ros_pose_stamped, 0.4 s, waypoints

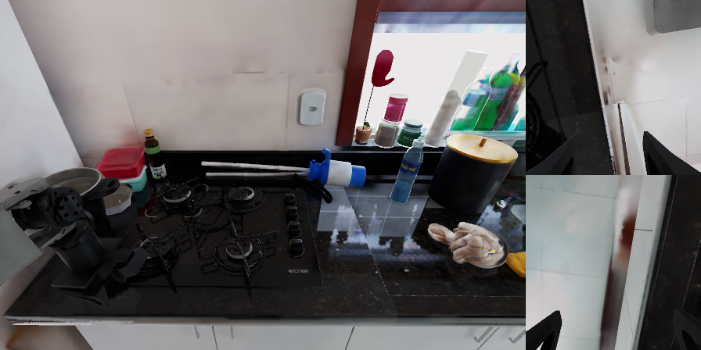R 419 -703 85, -2 19 -98, 99 12 0, 89. L 449 351 124, -3 -15 -99, -99 14 0, 51. Base. Head 0 33. Camera 152 59 587, 84 0 -55, 0 -100 0
right_pose: {position: {x: 0.4193, y: -0.7027, z: 0.0852}, orientation: {x: -0.658, y: -0.746, z: -0.066, w: 0.073}}
right_gripper: {position: 0.0892}
left_pose: {position: {x: 0.4488, y: 0.3511, z: 0.1244}, orientation: {x: 0.652, y: -0.754, z: 0.048, w: 0.059}}
left_gripper: {position: 0.0510}
base: {forward: 0.0000, left: 0.0000, turn_left: 0.000}
head: {pan: 0.000, tilt: 0.581}

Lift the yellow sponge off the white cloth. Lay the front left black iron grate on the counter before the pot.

right_pose: {position: {x: 0.4194, y: -0.7027, z: 0.0853}, orientation: {x: -0.658, y: -0.746, z: -0.065, w: 0.073}}
left_pose: {position: {x: 0.4488, y: 0.3511, z: 0.1243}, orientation: {x: 0.652, y: -0.754, z: 0.048, w: 0.060}}
left_gripper: {position: 0.0513}
base: {forward: 0.0193, left: 0.0010, turn_left: 0.000}
